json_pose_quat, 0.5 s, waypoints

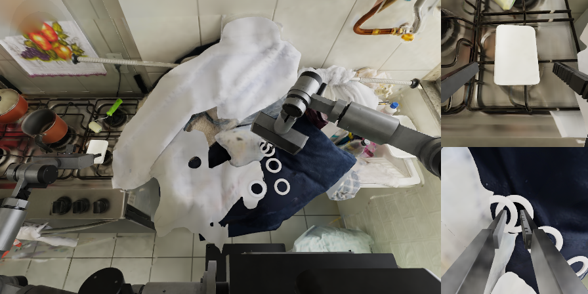R 448 -22 211, 20 -4 -98, -53 -84 -7, 18. L 466 718 100, 57 2 -82, 0 -100 -3, 92. Camera 83 159 893, 47 0 -88, 0 -100 0
{"right": {"position": [0.448, -0.022, 0.211], "rotation": [0.007, -0.955, 0.279, -0.102], "gripper": 0.018}, "left": {"position": [0.466, 0.718, 0.100], "rotation": [0.012, -0.954, 0.006, -0.300], "gripper": 0.092}}

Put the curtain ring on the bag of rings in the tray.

{"right": {"position": [0.449, -0.021, 0.196], "rotation": [0.006, -0.955, 0.277, -0.104], "gripper": 0.016}}
